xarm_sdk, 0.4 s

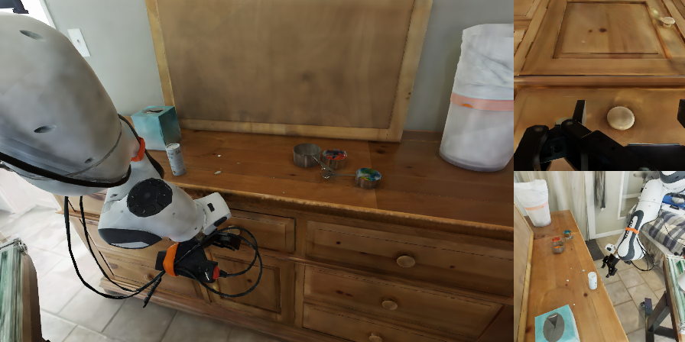R 498 -52 -135, 41 28 -87, -56 83 0, 86. Camera 302 -512 402, 51 68 -53, 77 -63 -7
arm.set_servo_cartesian([497.8, -52.4, -134.7, -179.9, 29.8, -146.0])
arm.set_gripper_position(843)

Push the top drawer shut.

finish()
